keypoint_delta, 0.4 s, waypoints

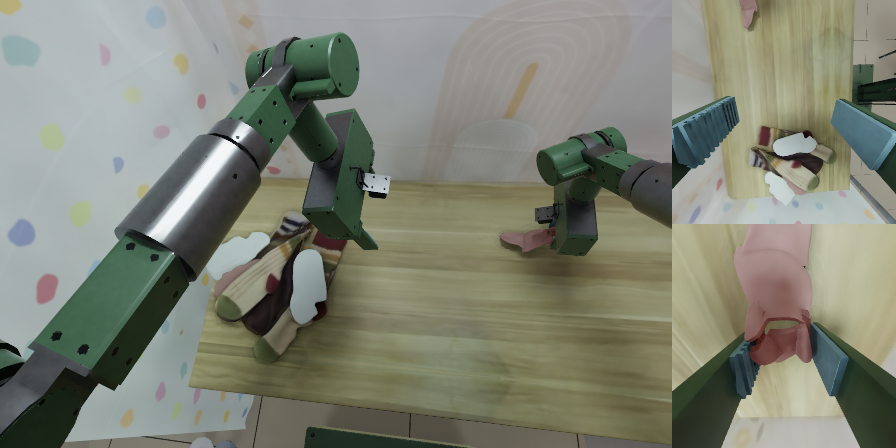R 351 769 327, 12 99 -3, 18 1 98, 38. L -8 547 277, 32 94 -9, -18 -3 -98, 86. Camera 817, -10 89 44, 99 12 0

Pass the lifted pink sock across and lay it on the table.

R503499500501500505499500496 L486541498524495506452512505
